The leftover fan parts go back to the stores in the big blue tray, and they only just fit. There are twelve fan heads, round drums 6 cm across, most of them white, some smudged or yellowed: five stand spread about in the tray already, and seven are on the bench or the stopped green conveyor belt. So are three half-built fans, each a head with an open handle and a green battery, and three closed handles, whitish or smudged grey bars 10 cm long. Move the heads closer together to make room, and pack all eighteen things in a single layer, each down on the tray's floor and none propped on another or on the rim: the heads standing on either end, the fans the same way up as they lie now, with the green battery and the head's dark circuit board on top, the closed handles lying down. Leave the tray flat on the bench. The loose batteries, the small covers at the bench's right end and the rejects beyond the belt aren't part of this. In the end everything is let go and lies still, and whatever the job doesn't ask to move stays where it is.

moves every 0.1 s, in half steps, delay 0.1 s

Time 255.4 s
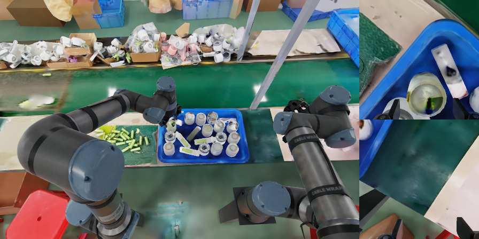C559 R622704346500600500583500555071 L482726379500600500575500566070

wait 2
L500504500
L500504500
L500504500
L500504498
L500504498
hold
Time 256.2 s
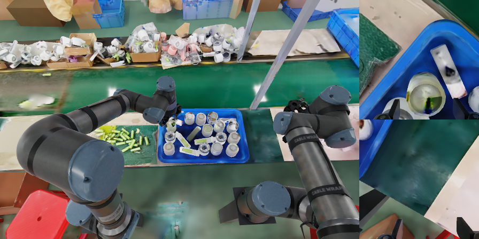C559 R622704346500600500583500555071 L482726379500600500575500566070

hold
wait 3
L497498516500502500500
L488496559500510500500
L473494621500518500500
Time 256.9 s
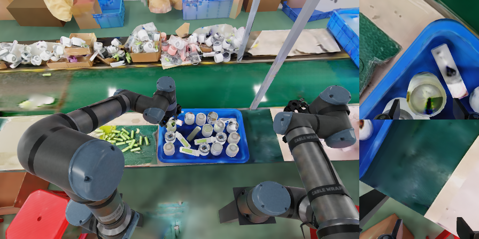C559 R622704346500600500583500555071 L482726379500600500575500566070

L451492687500528500500
L426494738500538500500
L434496698500532500500
L415502711500534500500
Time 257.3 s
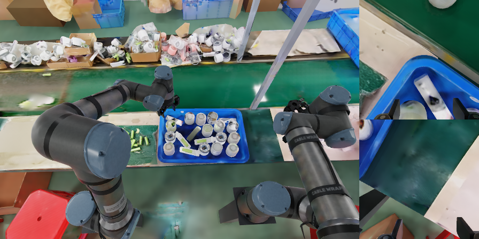C559 R622704346500600500583500555071 L477725401500600500583500556070

L402506706500534500500
L396510698500534500500
L406510665500528500500
L431508614500520500500
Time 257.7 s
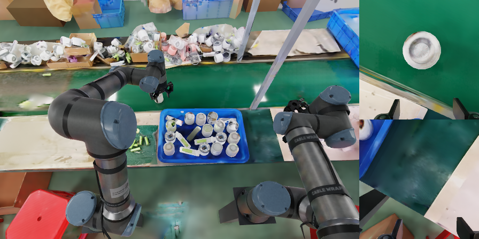C559 R622704346500600500583500555071 L466726425500600499590500544070

L456506569500512500500
L476502537500506500500
L487500519
L491498510
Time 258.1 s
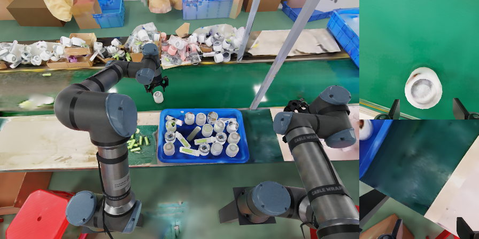C559 R622704346500600500583500555071 L461727433500600499592500540070

L496498506
hold
hold
hold
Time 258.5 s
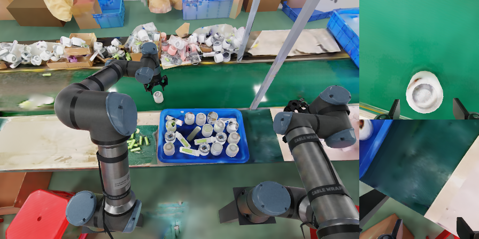C559 R622704346500600500583500555071 L460727434500600499592500539070

hold
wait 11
L500524502
L498566502
L498590500
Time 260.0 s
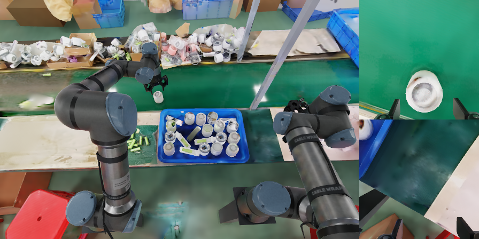C559 R622704346500600500583500555071 L461728434500600500592500540070

L498584498
L498562498
L498538498
L498522498
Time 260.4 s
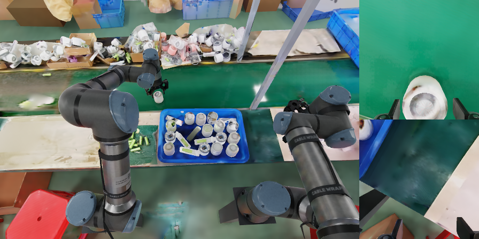C559 R622704346500600500583500555071 L461736434500600500592500540070

L498514498
L498510498
L498504498
L500500500
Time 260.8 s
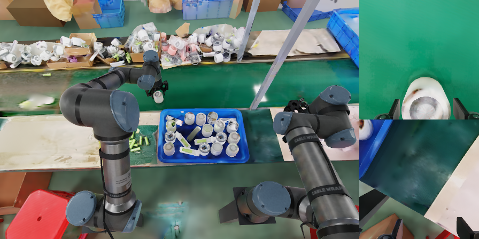C559 R622704346500600500583500555071 L460738433500600500592500540070

hold
hold
hold
hold
hold
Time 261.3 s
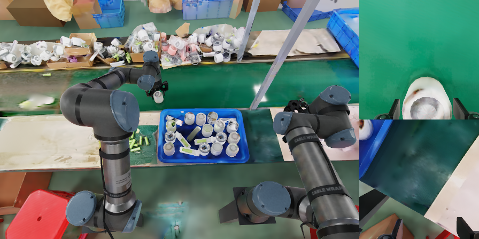C559 R622704346500600500583500555071 L460738433500600499592501540070

hold
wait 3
L500500500502500500468
L500500500502500500468
L500500500502500500468
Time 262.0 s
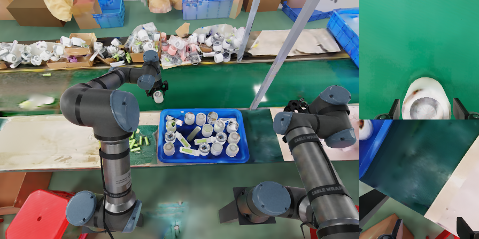C559 R622704346500600500583500555071 L460738434500600500592500540070

L500500498
L500488498500500500481
L500476498498500500483
L500464498498500500483
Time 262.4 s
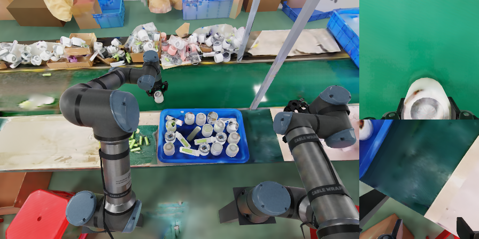C559 R622704346500600500583500555071 L460737433500600500592500540056

L500456500498500500483
L500452502
L500450502
L500450502
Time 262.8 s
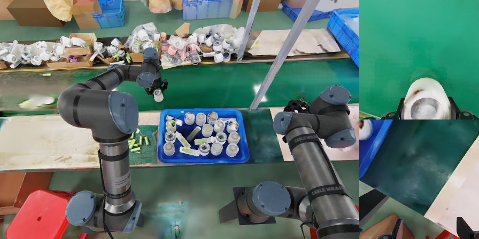C559 R622704346500600500583500555071 L460732433500600499592500540056

L500448502
L500448502
L500448502
L500460502
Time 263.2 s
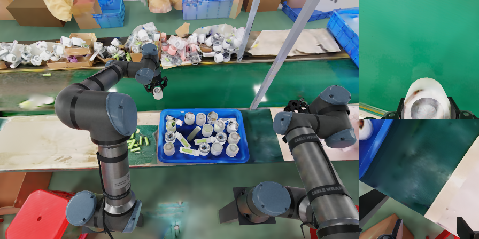C559 R622704346500600500583500555071 L460727433500600499592501540056

L500472502
L500484502
L500490502
L500496502
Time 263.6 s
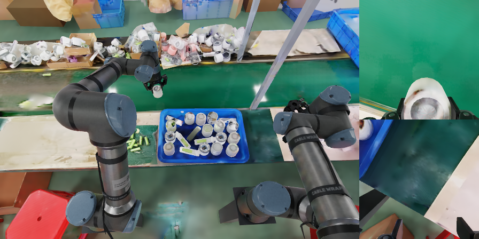C559 R622704346500600500583500555071 L460723433500600499592501540056

hold
hold
hold
hold
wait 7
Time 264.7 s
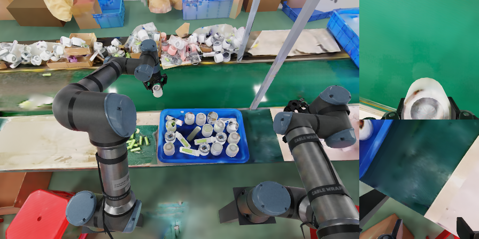C559 R622704346500600500583500555071 L460723434500600499592500540056

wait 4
L506498494500504500490
L521494481500514500490
L547490459500530500490
L576484430502550500490
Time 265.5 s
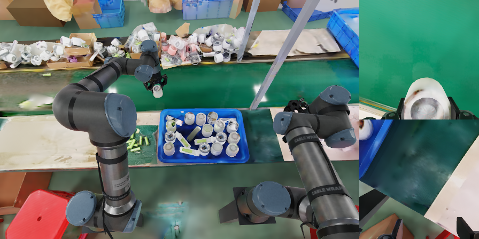C559 R622704346500600500583500555071 L462724432500600499593501537056

L602478404502570500490
L622476377502588498490
L635476352502600498490
L640476332502610498490
